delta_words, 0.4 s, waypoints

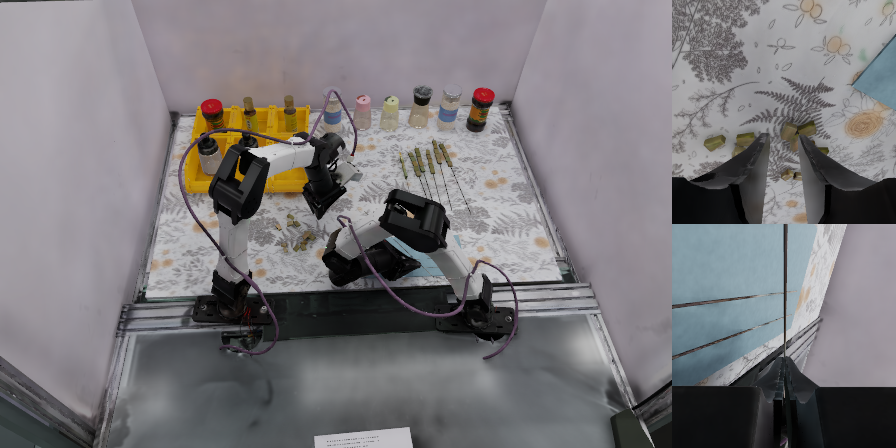R 205 1109 719, 74 43 51, 35 -90 25, 1. L -48 1092 876, 19 98 7, 55 -5 -83, 23. Camera 1155, 0 79 61, 100 0 0

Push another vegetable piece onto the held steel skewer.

R right 0 tipaway 0 close 1 L left 85 down 6 away 4 tipaway 3 ccw 54 tipleft 1 open 1
